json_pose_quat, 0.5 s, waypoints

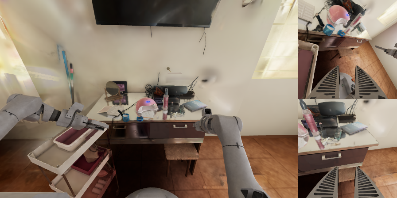R 432 -323 76, 75 -13 -65, -17 -99 0, 49. L 335 296 145, 36 -71 -60, -37 -70 61, 47. Base. Camera -237 25 626, 89 0 -45, 0 -100 0
{"right": {"position": [0.432, -0.323, 0.076], "rotation": [0.036, 0.905, -0.078, 0.417], "gripper": 0.049}, "left": {"position": [0.335, 0.296, 0.145], "rotation": [0.372, 0.889, -0.103, 0.246], "gripper": 0.047}, "base": [0.000, 0.000, 0.000]}

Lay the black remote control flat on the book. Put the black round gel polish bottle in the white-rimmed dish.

{"right": {"gripper": 0.050}, "base": [0.024, 0.002, 0.000]}
